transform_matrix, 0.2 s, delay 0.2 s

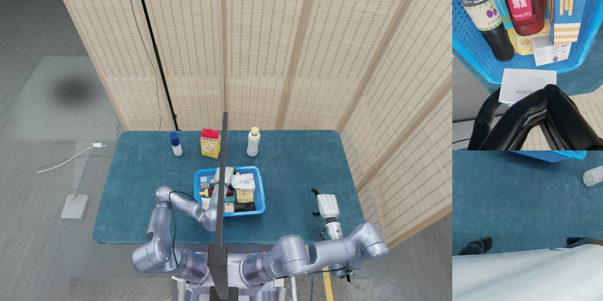R 309 -398 195, 42 43 -80, 88 4 48, 91, tips -17 76 135, -24 152 141, -29 79 91, -40 82 72, -55 80 61. L 391 -28 215, 7 -58 -81, 99 -5 13, 61, tips 17 86 126, 34 137 140, 32 78 86, 43 81 68, 57 78 58. Camera -175 -21 1325, 56 3 -83, 3 -100 -1
right matrix: -0.234 0.877 0.419 0.309 0.904 0.038 0.425 -0.398 0.357 0.479 -0.802 0.195; gripper: 0.091; thumb: -0.017 0.076 0.135; index: -0.024 0.152 0.141; middle: -0.029 0.079 0.091; ring: -0.040 0.082 0.072; little: -0.055 0.080 0.061
left matrix: 0.116 0.990 0.075 0.391 0.810 -0.051 -0.584 -0.028 -0.575 0.128 -0.808 0.215; gripper: 0.061; thumb: 0.017 0.086 0.126; index: 0.034 0.137 0.140; middle: 0.032 0.078 0.086; ring: 0.043 0.081 0.068; little: 0.057 0.078 0.058

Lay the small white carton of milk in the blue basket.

right matrix: -0.234 0.877 0.420 0.309 0.904 0.038 0.425 -0.398 0.357 0.479 -0.802 0.195; gripper: 0.096; index: -0.024 0.151 0.141
left matrix: -0.001 1.000 0.013 0.386 0.776 0.009 -0.631 -0.048 -0.631 0.010 -0.776 0.215; gripper: 0.015
